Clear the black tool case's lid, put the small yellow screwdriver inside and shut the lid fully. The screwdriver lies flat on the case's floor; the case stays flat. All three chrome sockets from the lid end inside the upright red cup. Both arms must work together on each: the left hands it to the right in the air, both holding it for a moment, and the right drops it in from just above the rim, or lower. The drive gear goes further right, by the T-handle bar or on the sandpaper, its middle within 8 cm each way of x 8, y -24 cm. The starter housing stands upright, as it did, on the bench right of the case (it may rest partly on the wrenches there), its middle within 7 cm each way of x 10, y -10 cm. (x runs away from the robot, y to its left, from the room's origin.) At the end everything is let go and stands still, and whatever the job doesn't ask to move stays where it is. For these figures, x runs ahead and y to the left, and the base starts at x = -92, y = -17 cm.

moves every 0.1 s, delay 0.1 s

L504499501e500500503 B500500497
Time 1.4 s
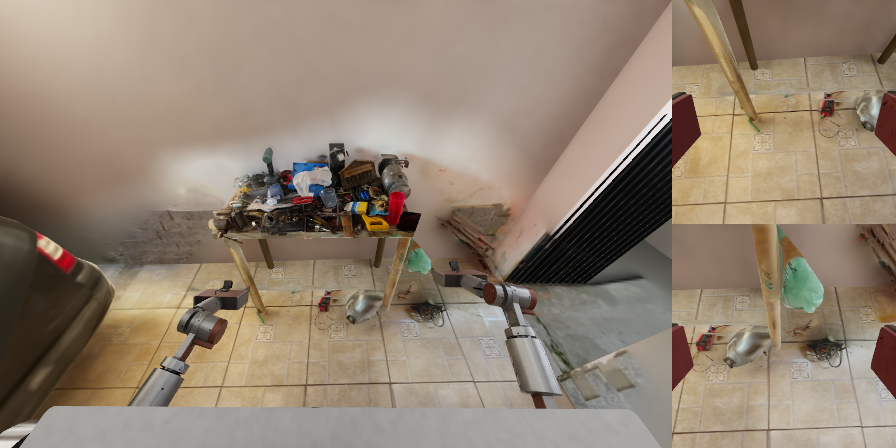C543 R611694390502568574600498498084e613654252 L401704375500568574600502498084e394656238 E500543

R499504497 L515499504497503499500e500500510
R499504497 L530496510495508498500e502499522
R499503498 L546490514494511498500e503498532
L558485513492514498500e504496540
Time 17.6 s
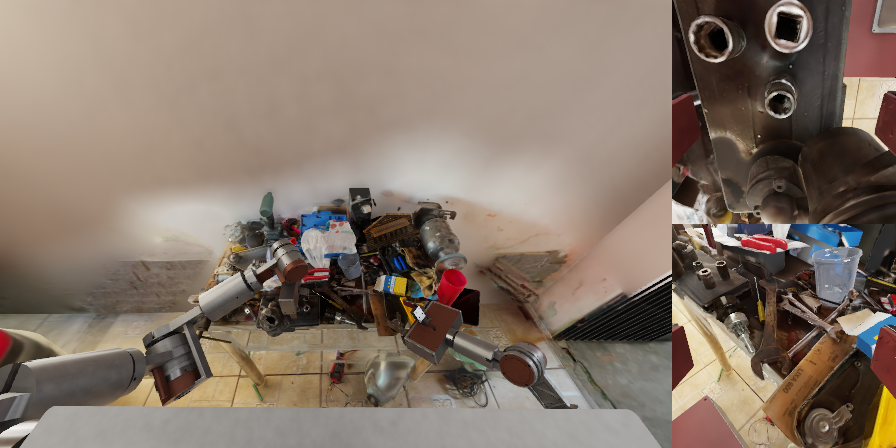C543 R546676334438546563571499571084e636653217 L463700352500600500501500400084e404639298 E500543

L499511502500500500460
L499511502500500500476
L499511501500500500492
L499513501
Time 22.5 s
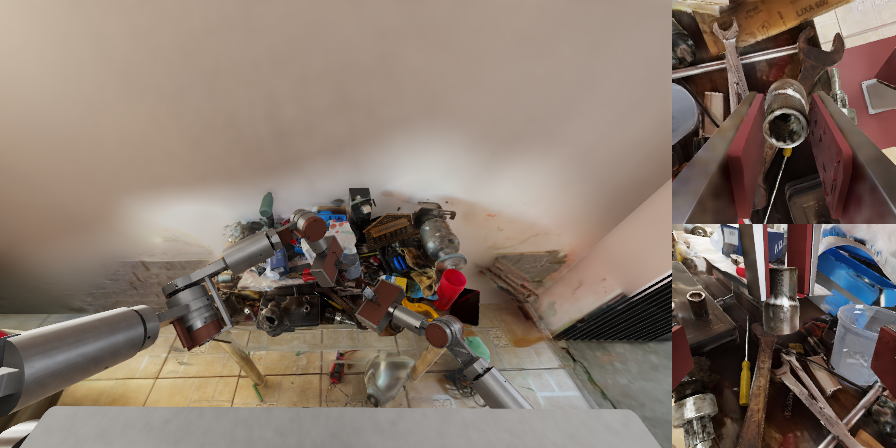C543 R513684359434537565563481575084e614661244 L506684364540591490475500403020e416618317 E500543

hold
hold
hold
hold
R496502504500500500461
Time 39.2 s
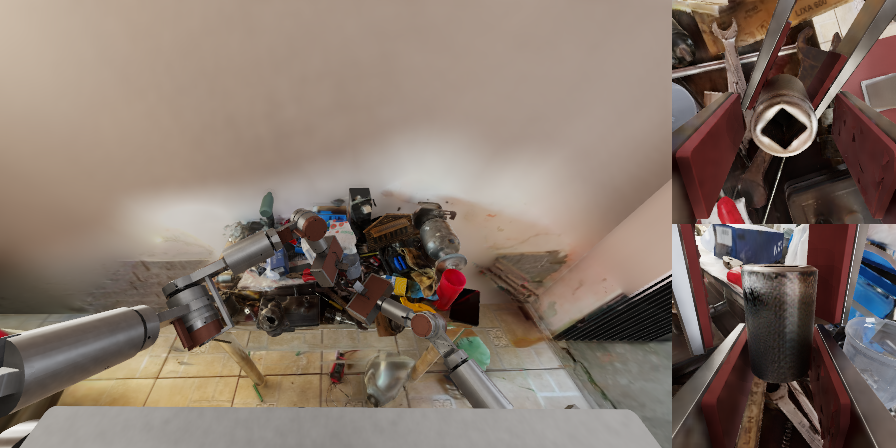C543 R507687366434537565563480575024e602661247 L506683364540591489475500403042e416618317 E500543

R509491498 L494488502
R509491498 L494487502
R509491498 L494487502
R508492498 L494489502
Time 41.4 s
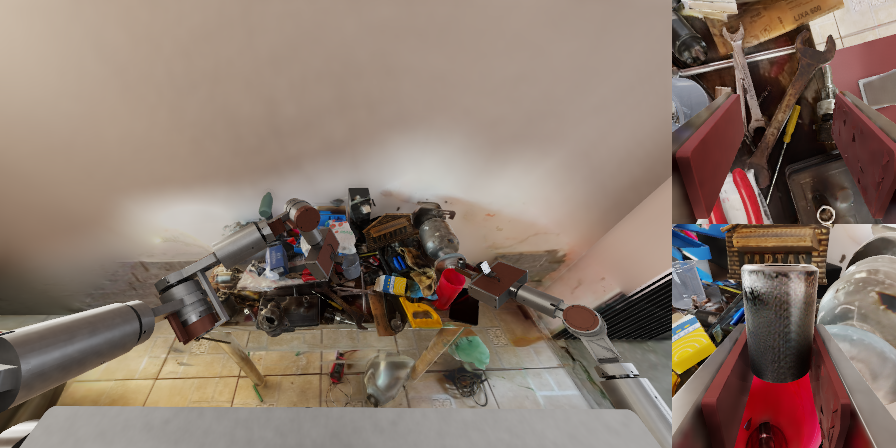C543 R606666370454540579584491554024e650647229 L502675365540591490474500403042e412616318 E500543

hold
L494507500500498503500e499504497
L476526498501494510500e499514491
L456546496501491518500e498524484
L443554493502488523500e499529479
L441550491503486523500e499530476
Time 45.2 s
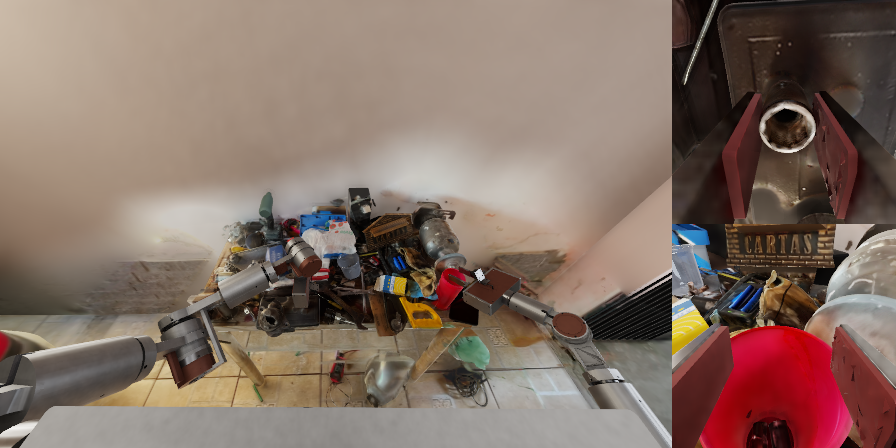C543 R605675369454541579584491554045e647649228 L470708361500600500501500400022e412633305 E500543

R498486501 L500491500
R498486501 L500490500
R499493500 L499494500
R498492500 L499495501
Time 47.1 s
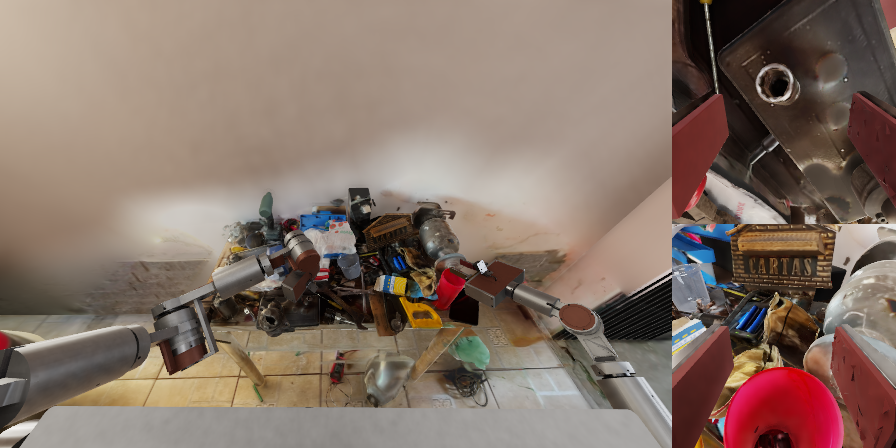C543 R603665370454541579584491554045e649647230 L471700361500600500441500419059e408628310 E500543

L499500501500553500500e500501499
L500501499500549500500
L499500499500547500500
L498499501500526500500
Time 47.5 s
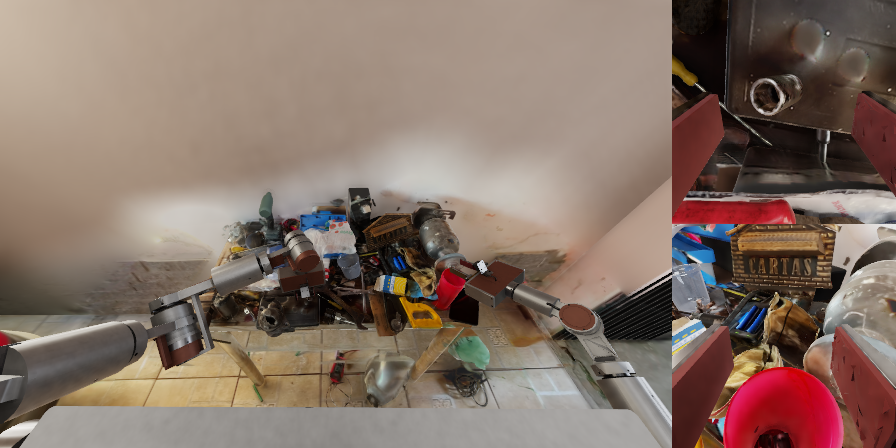C543 R603665370454541579584491554045e649647230 L471700361500600500401500486061e406626312 E500543

L499500501500504500500e503505496
Le504507494
hold
hold
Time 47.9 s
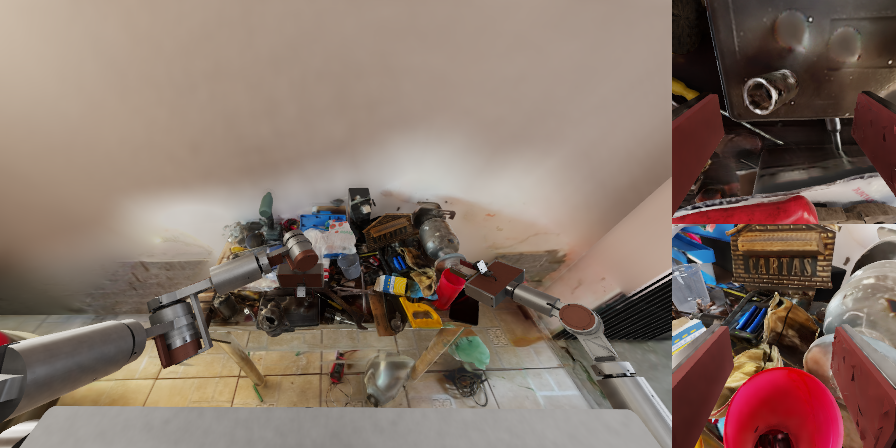C543 R603665370454541579584491554045e649647230 L470700362500600501400500499061e405626312 E500543

hold
hold
hold
L500506499
L501512498
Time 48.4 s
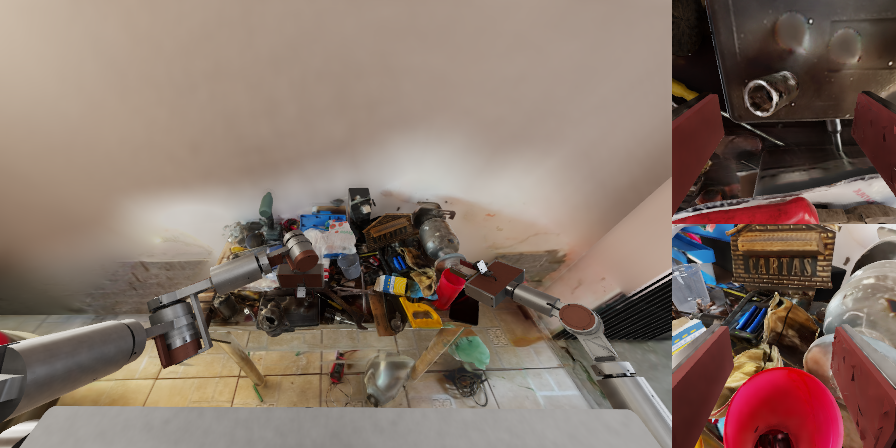C543 R603665370454541579584491554045e649647230 L470701362500600500400500499061e406626311 E500543

L500511498e509514487
L500510499e511516485
L501512498
L501510499
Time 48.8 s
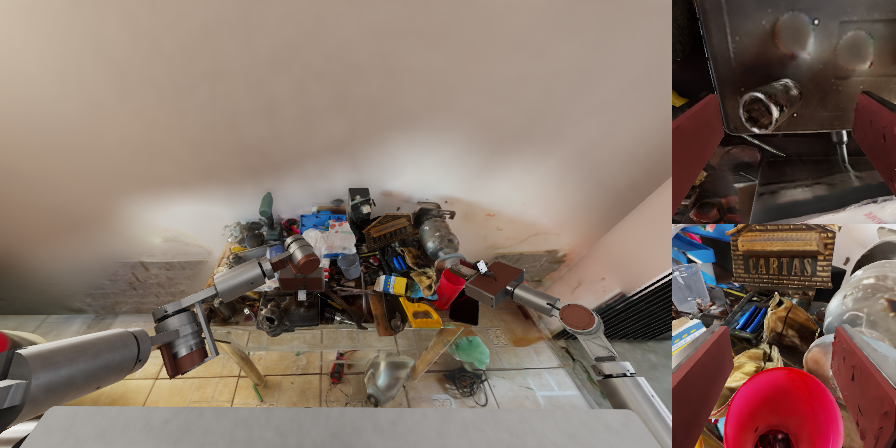C543 R603665370454541579584491554045e649647230 L470705361500600500400500499061e409630308 E500543

L500509500
L500509500e507508491
L500506500e508509491
L501503498500500500460
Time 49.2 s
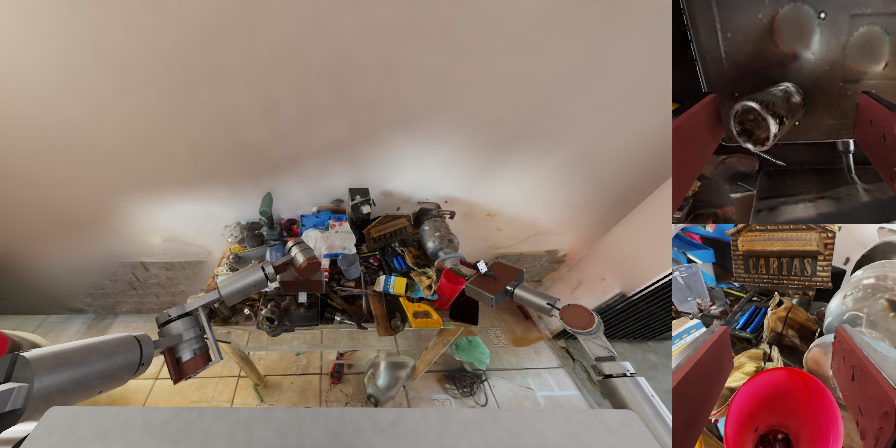C543 R603665370454541579584491554045e649647230 L470709362500600500400500499061e410632306 E500543

L500501499500500500460
L500500500500500500465
L500500500500500500482
L500500500500500500487
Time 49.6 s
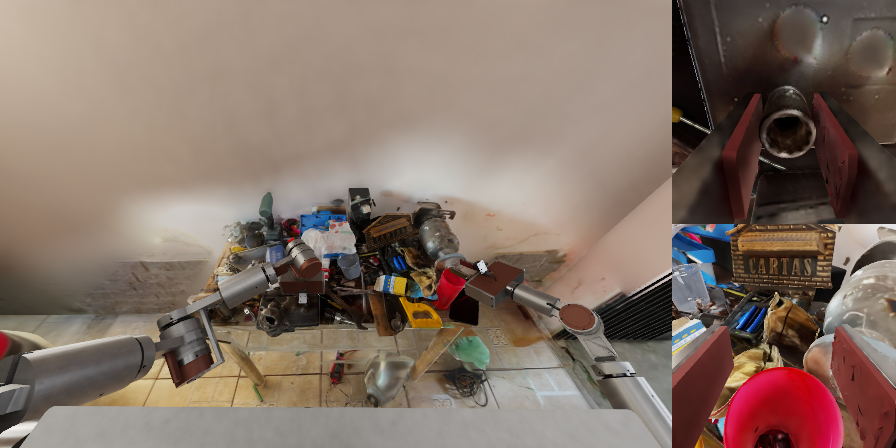C543 R603665370454541579584491554045e649647230 L470709361500600500400500499022e411633305 E500543

L500500500500500500487
L500500500500500500487
L500496500
L500493500
L500489500
L499487500
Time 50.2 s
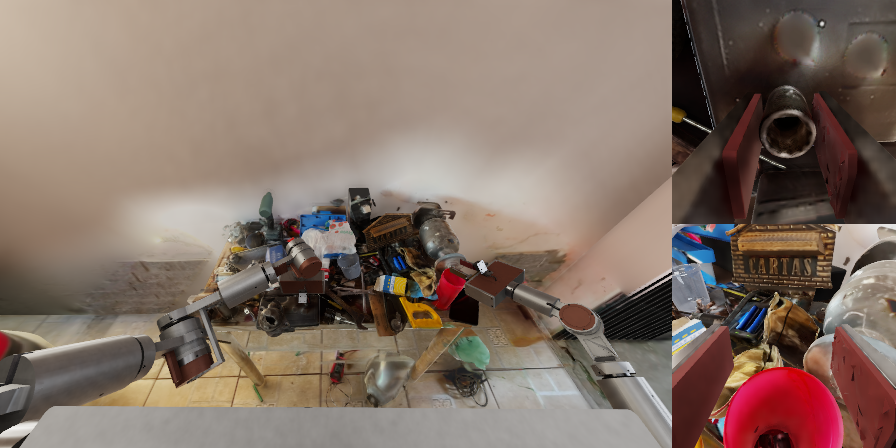C543 R603665370454541579584491554045e649647230 L470708361500600500400500499022e411633305 E500543

L499490501
L500491500
L500488500
L499493501
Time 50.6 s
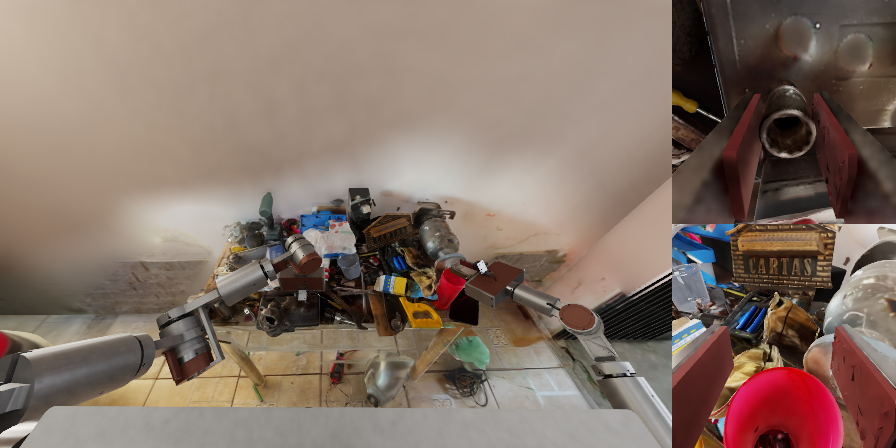C543 R603665370454541579584491554045e649647230 L471703361500600500400500500022e411632306 E500543

L499498501
hold
hold
L501500500500499500490e500500500
L504499500500495499490e500499501
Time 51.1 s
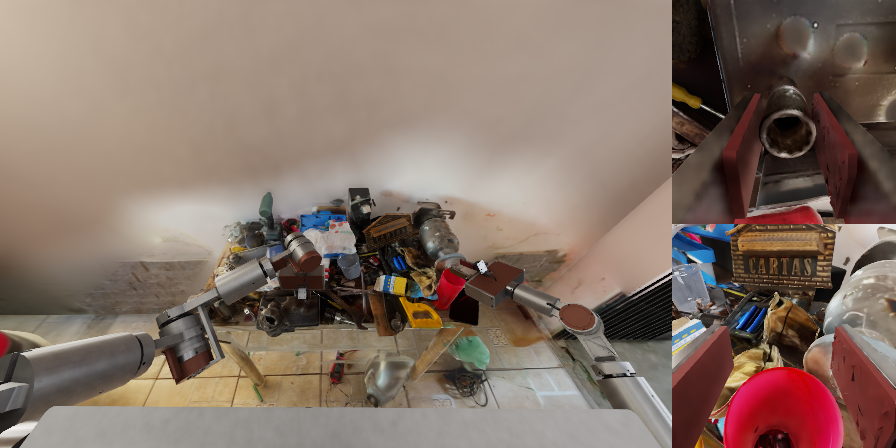C543 R603665370454541579584491554045e649647230 L471702361500600501400500499022e411632306 E500543

L509497501499491497490e501497502
L514496502498487495490e502495504
L518495502498483494490e502494505
L521493502497481494490e503493506
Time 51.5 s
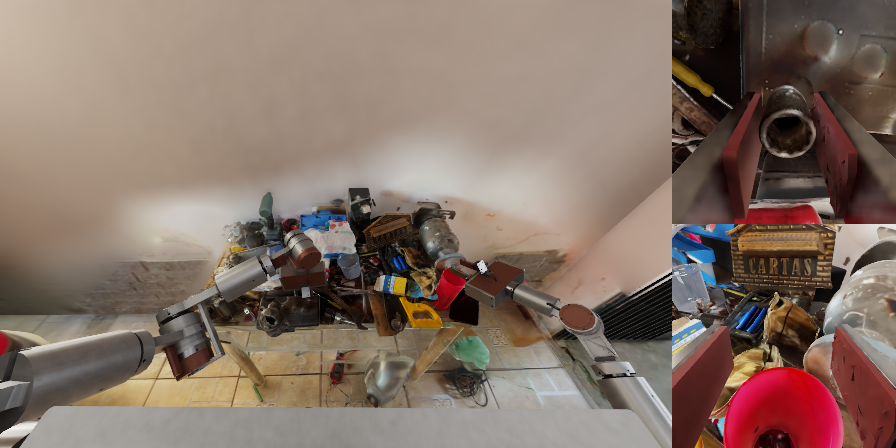C543 R603665370454541579584491554045e649647230 L474700362505600499402505483022e411630307 E500543

L523491502496479494490e504491507
L525489502495476493490e504490508
L526488503494475492490e503490508
L527487503493475492490e504490508
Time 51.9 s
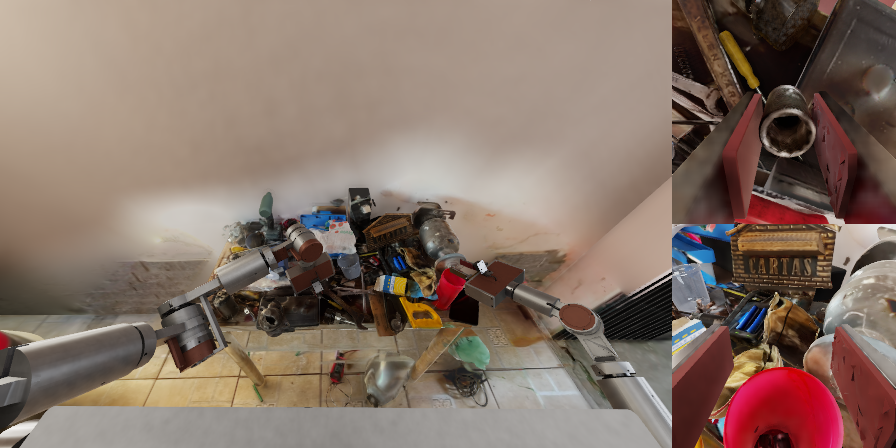C543 R603665370454541579584491554045e649647230 L483697362514599496412511454022e412627310 E500543

L527486503492474493490e505489508
L526486502491475494490e505490507
L525485503491476494490e504490507
L523485503491478494490e503491506
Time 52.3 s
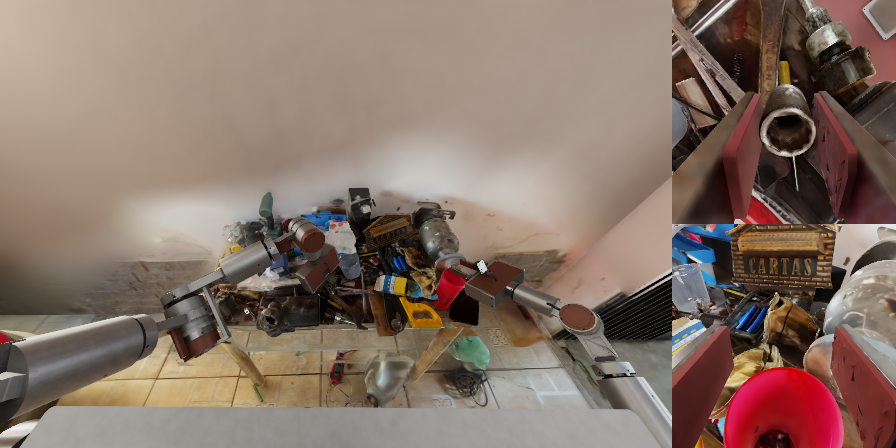C543 R603665370454541579584491554045e649647230 L496691363528596492442511420022e414622313 E500543

L520486502492480495490e502492505
L518487502492483495490e502493505
L515489502493486496490e502494504
L511492502495489498490e502495503
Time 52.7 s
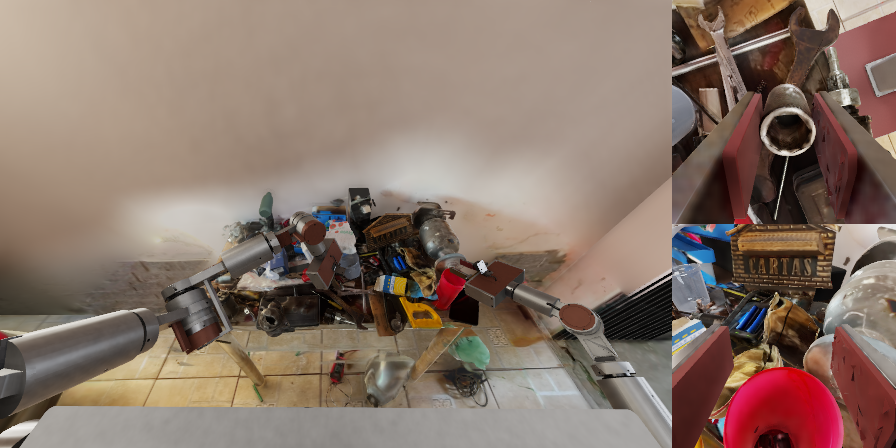C543 R603665370454541579584491554045e649647230 L504686364538592490467503406022e415619316 E500543

L506495501497494499490e501497502
L502498500e500499500
hold
hold
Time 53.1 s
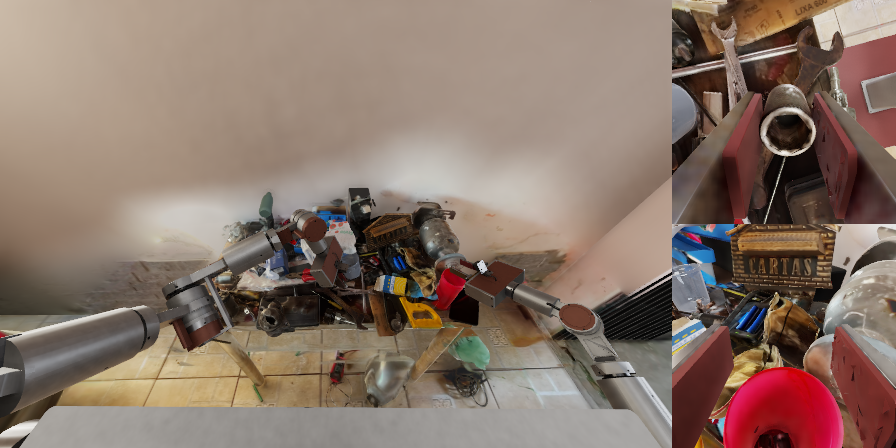C543 R603665370454541579584491554045e648648230 L506684364540591490475500403022e416618316 E500543

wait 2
R490507500e494504501
R462523500500497500500e478513504
R424539498500493499500e457523508
R390545494500490498500e440527511
R369538488502488498500e431525512
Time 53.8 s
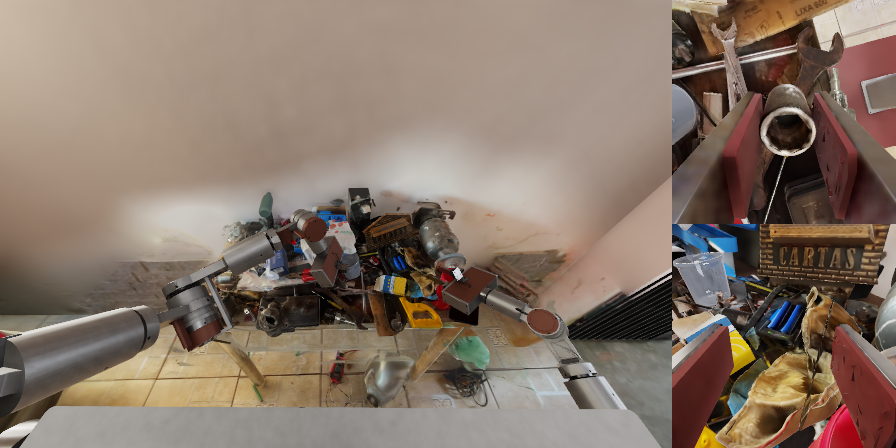C543 R581677369449542575580490559045e637654232 L506684364540591490475500403022e416618316 E500543

R356524482505486498500e427520512
R363508478506486498500e432514510
R391498479506488499500e446507508
R430494485505492499500e465503505
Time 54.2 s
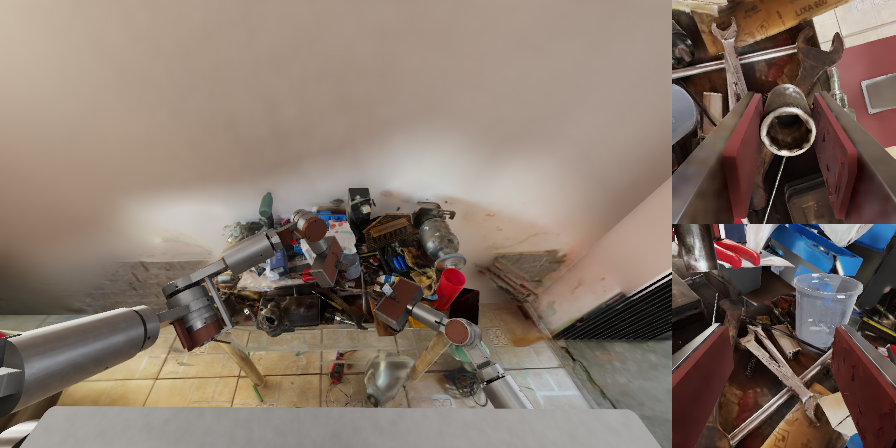C543 R530686362438540568568483572045e611661236 L506684364540591490475500403022e416618316 E500543

R472496493502497500500e486501502
R494498499
hold
hold
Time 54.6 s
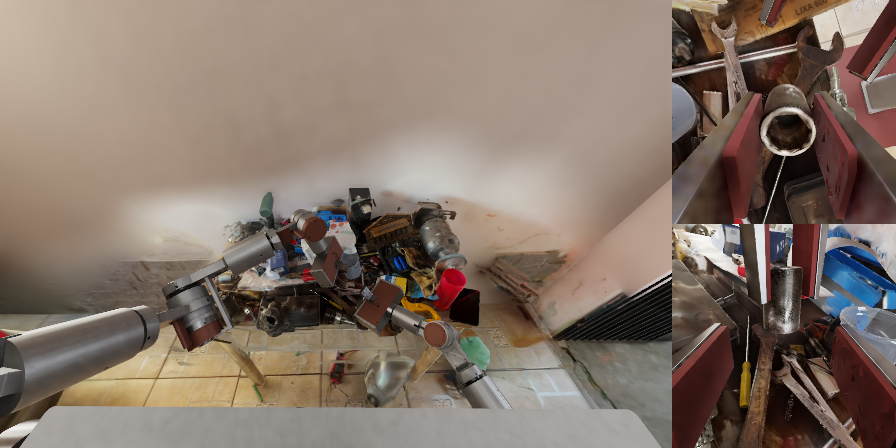C543 R513685359434537565563480575045e602662237 L506684364540591490475500403022e416618316 E500543

hold
R496502504
R491503508
R491502508
R491502508
R491503508
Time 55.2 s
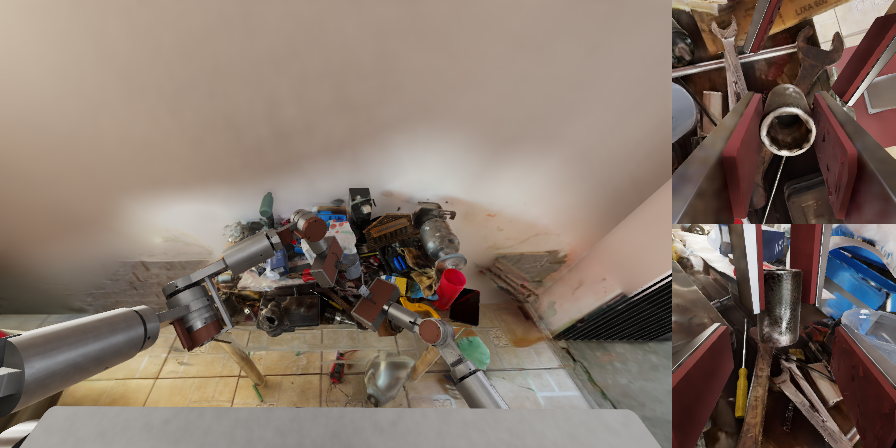C543 R510686362434537565563480575045e600662240 L506684364540591490475500403022e416618316 E500543

R492503507
R493503507
R493503507
R496501504500500500463
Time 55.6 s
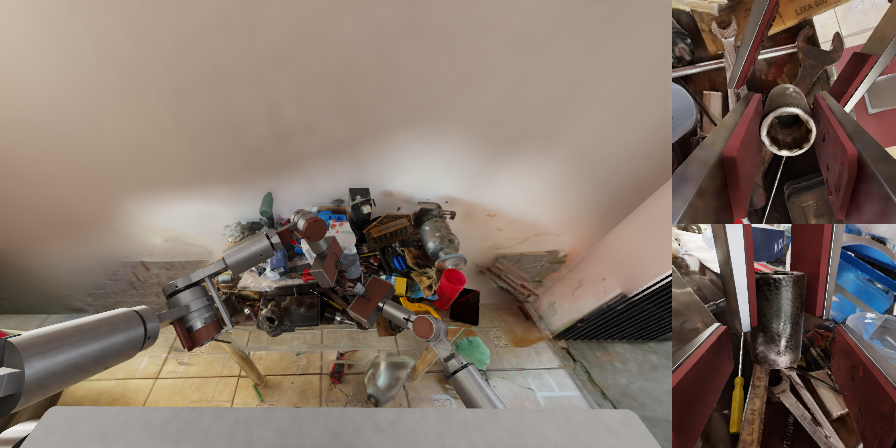C543 R507688365434537565563480575045e598662243 L506684364540591490475500403022e416618316 E500543

R498500501500500500463
R499500500500500500481
R500500500500500500487
R500500500500500500487
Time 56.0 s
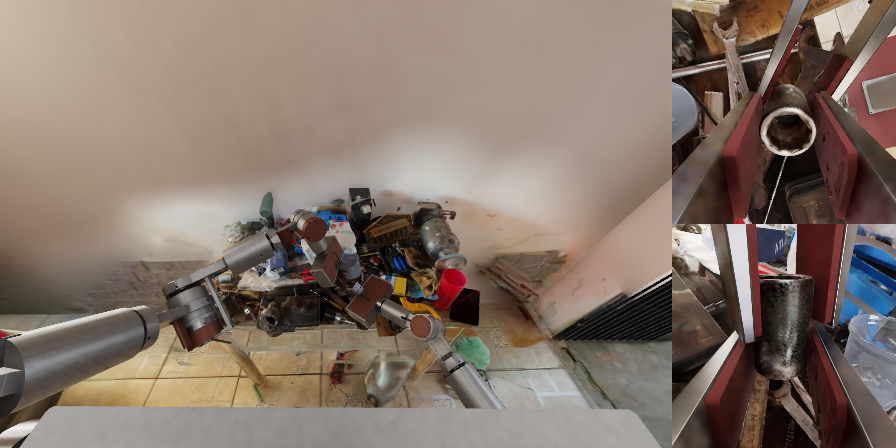C543 R506688365434537565563480575022e597662244 L506684364540591490475500403022e416618316 E500543

R500500500500500500487
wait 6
L500500500500500500520
L500500500500500500520
L500501500501500500510
hold
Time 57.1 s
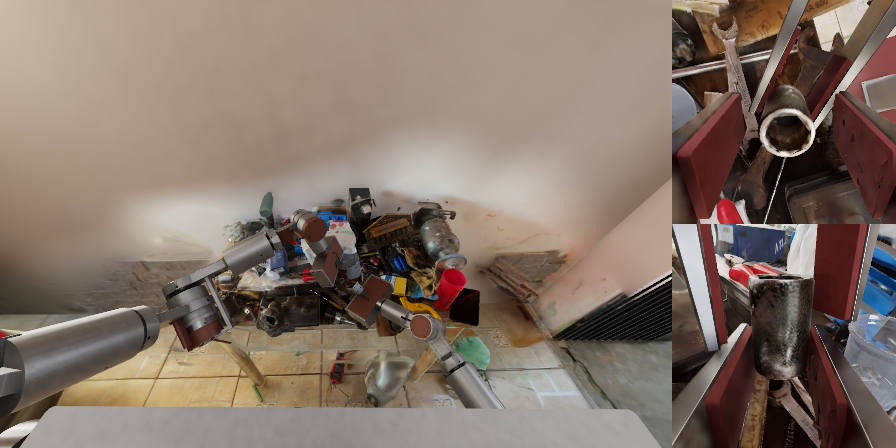C543 R506688365434537565563480575022e597662244 L506684364540591490475500403041e416618316 E500543

hold
hold
R503496499 L497495501
R507492498 L495489502
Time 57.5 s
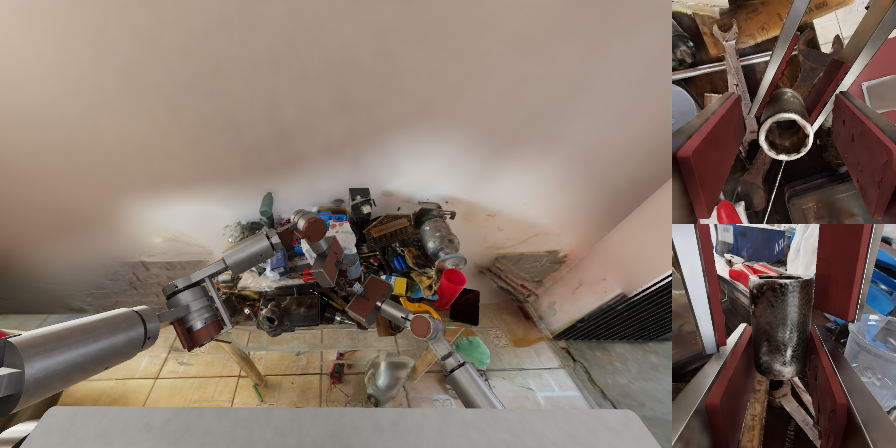C543 R506687365434537565563480575022e597662244 L507683364541591490475500403041e416618316 E500543

R508491498 L494488501
R509491498 L494488502
R509491498 L494488502
R509490498 L494487502
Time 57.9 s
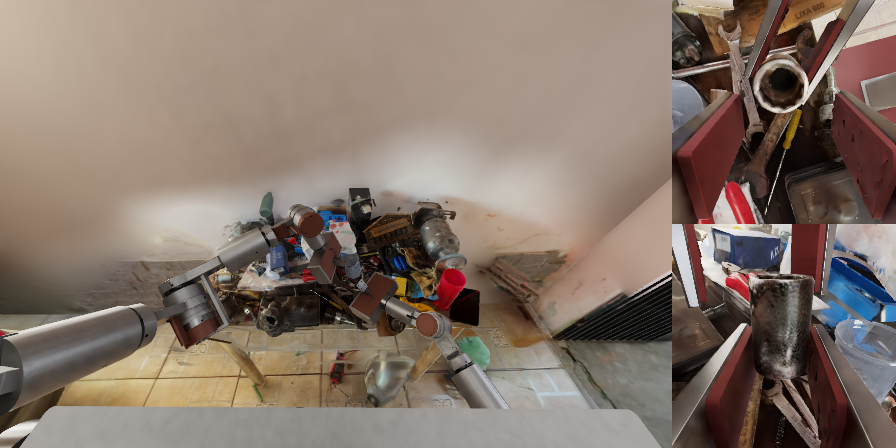C543 R510683365434537565563479575022e599662243 L504678365540591490475501403041e414617317 E500543

R508491498 L495488501
R504496499 L497494501
hold
hold
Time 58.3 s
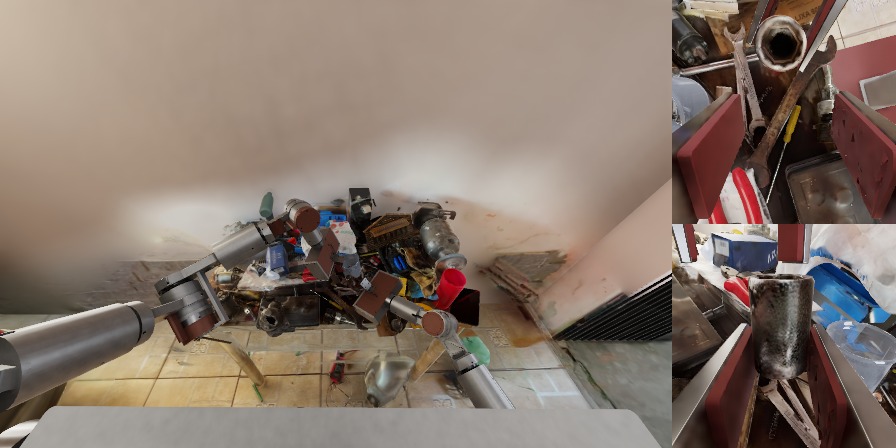C543 R512680364434537565563479575022e601662242 L503675365540591490475501403041e412616318 E500543

hold
R522504504498502501490e511500498
R580509514494509502490e536498491
R644506520491516503490e565493482
R681489517493518503490e583484477
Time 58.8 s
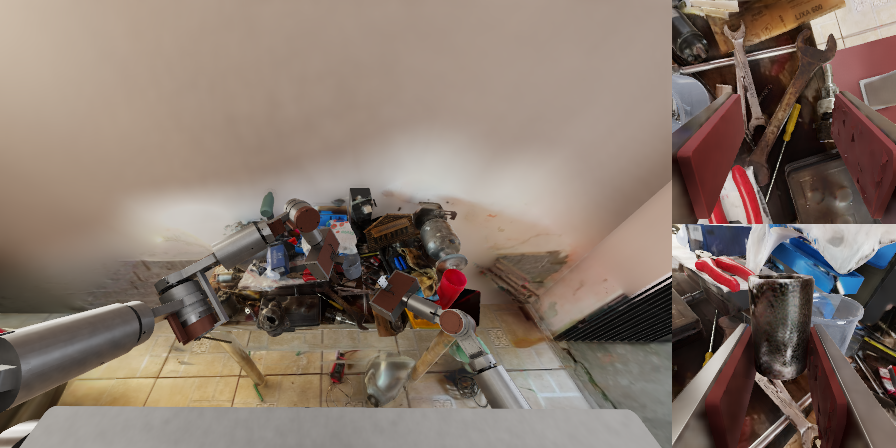C543 R535682368439539569570486570022e610661239 L503675365540591490475501403041e412616318 E500543

R606488507497510501490e550488486
R600475501499509501490e549483486
R616457498500509502490e559476483
R587463497501507500490e545479487
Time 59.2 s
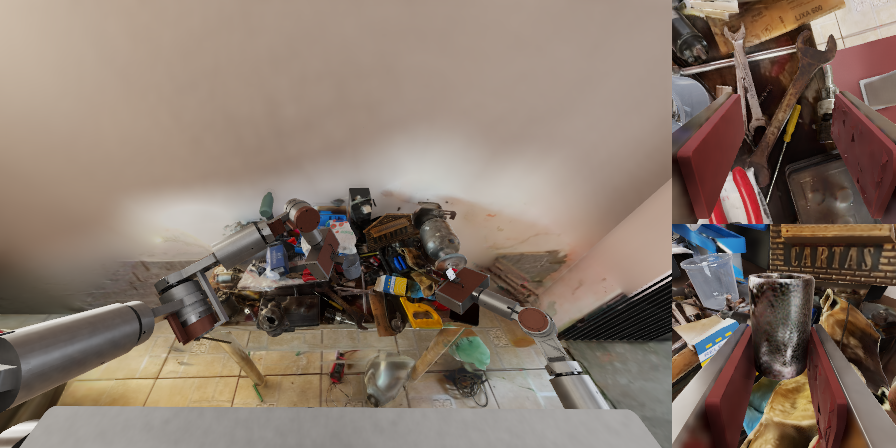C543 R590673371450541577582492557022e634655232 L503675365540591490475501403041e412616318 E500543

R534484497e518491494
R506497499
hold
hold
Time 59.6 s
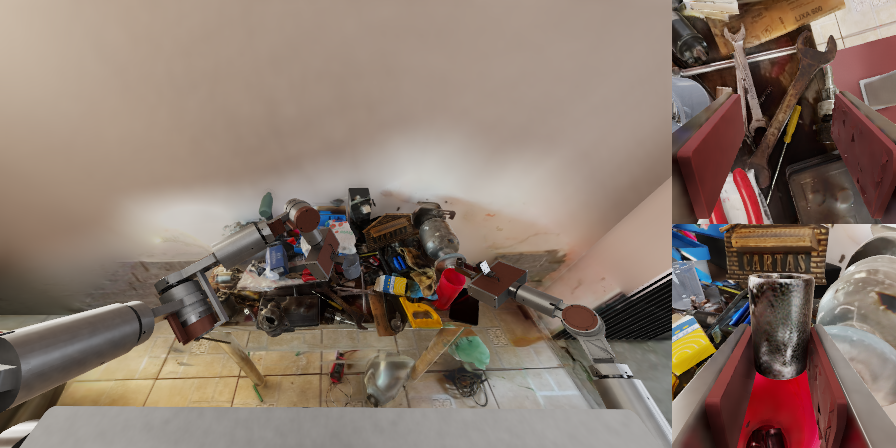C543 R606666370454540579584491553022e644650229 L503675365540591490475501403041e412616318 E500543

hold
R500506499
R501512499
R501513499
R500513499
R500513499
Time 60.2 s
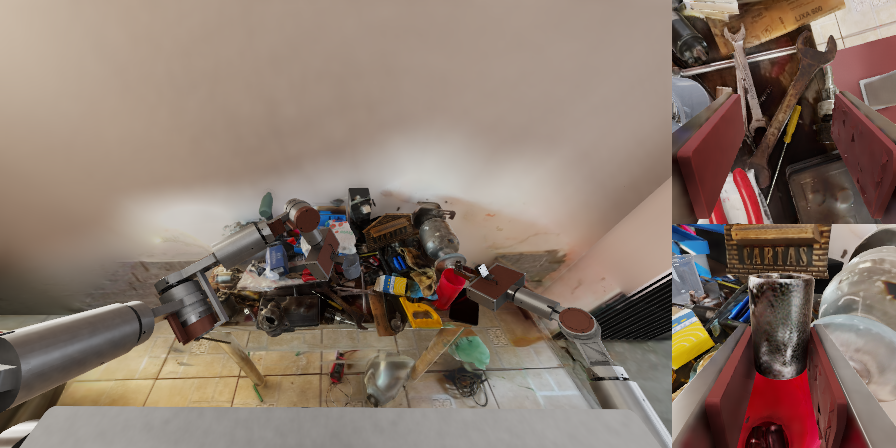C543 R606669370454540579584491553022e643651228 L503675365540591490475501403041e412616318 E500543

R500514499
R500509500
R500509500
R500512500
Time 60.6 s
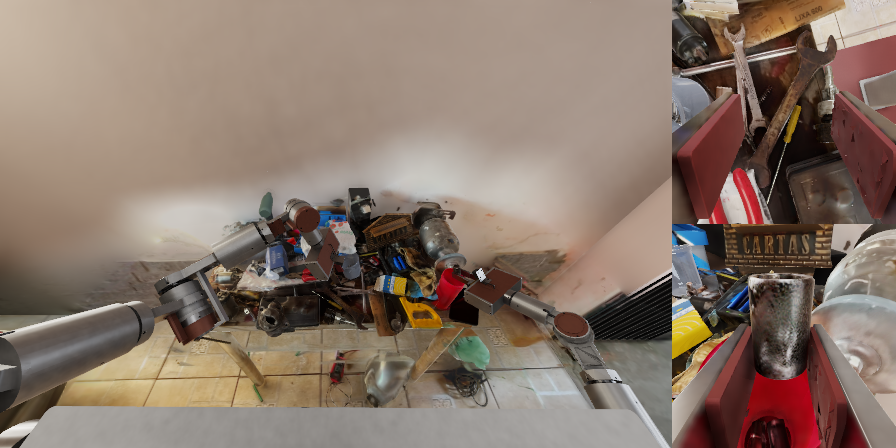C543 R606675369454540579584491553022e641652228 L503675365540591490475501403041e412616318 E500543

R499509500
R499503500
hold
R500500500500500500514
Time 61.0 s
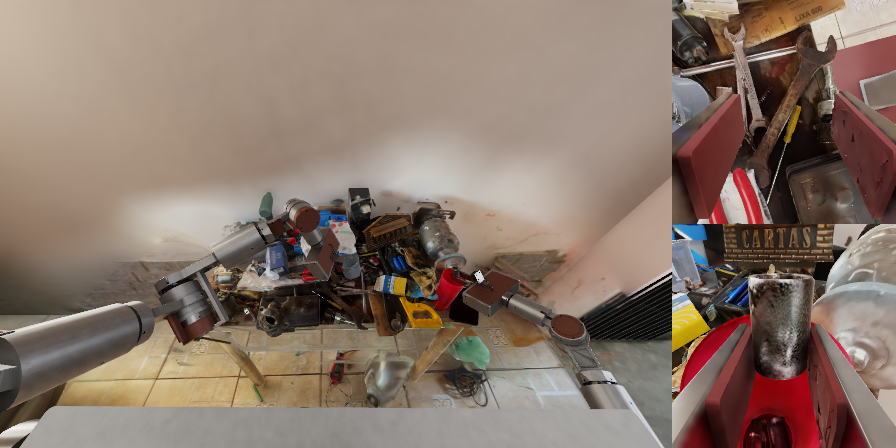C543 R606678369454540579584491553022e640652227 L503675365540591490475501403041e412616318 E500543

R500500500500500500514
R500500500500500500507
hold
hold
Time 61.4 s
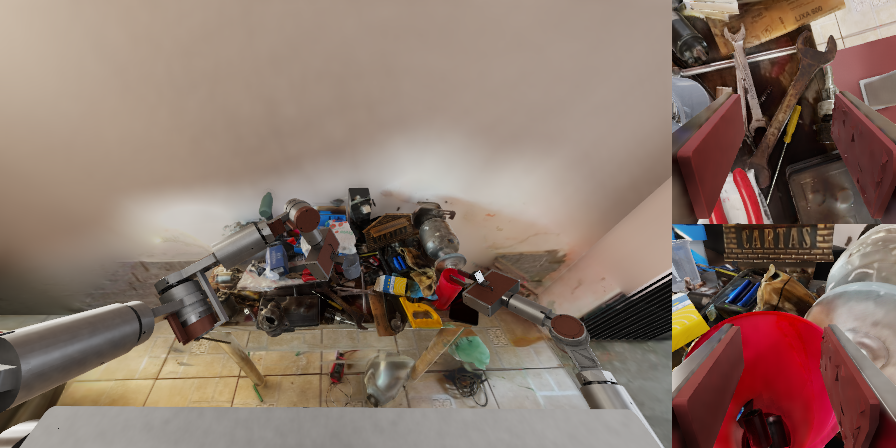C543 R606678369454540579584491553035e640652227 L503675365540591490475501403041e412616318 E500543

hold
R499494500500500500510
R499488500500500500510
R499486500
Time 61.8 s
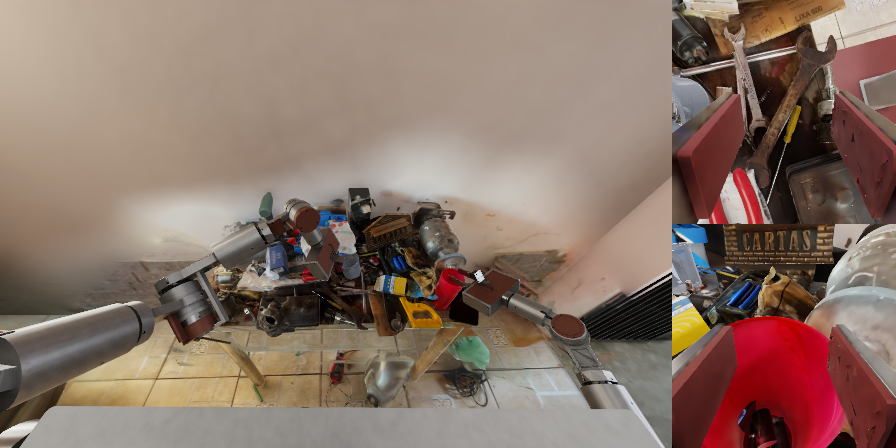C543 R606676369454540579584492553043e641652227 L503675365540591490475501403041e412616318 E500543

R500492500
R498492500
R496489500
R496487500
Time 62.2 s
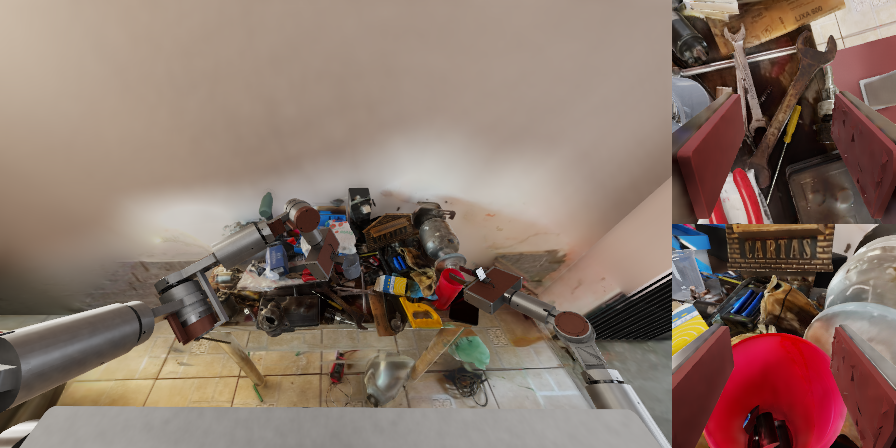C543 R605672369454540579584492553045e642651227 L503675365540591490475501403041e412616318 E500543

R496487500
R496487500
R495487500
R497490500
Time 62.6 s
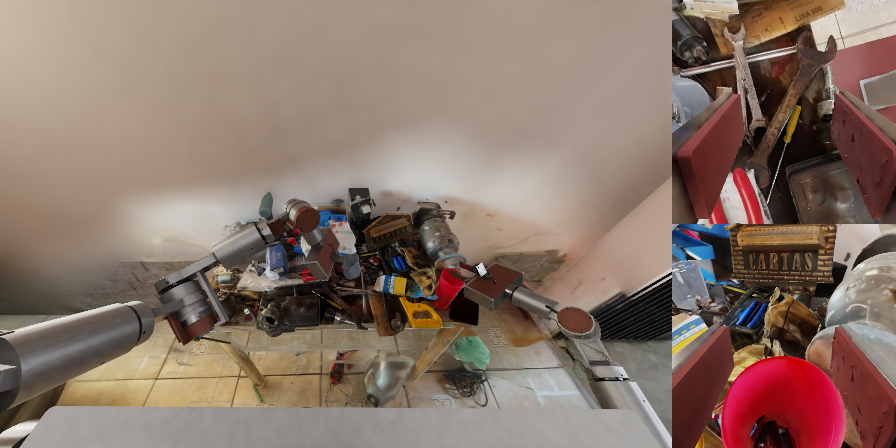C543 R603666369454540579584492553045e643651228 L503675365540591490475501403041e412616318 E500543

R496491500
R494489500
R493488501
R493489501
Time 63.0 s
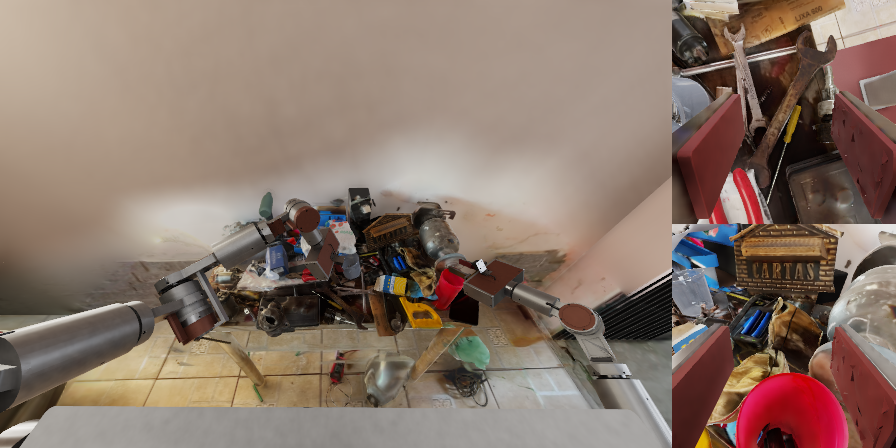C543 R601663369454540579584492553045e644650229 L503675365540591490475501403041e412616318 E500543

R492488500
R494491500
R498496500
hold
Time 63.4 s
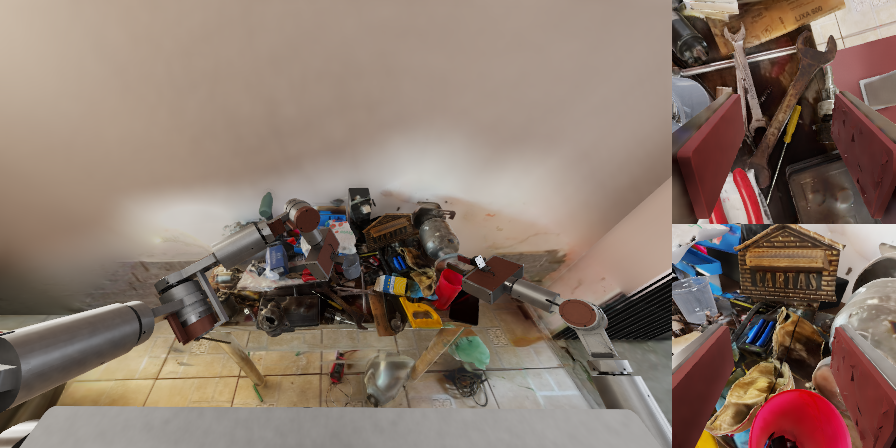C543 R598658369454540579584491553045e644651231 L503675365540591490475501403041e412616318 E500543

hold
hold
L496501497e498502499
L485505491500501503500e492508495
L469509484500502507500e486515491
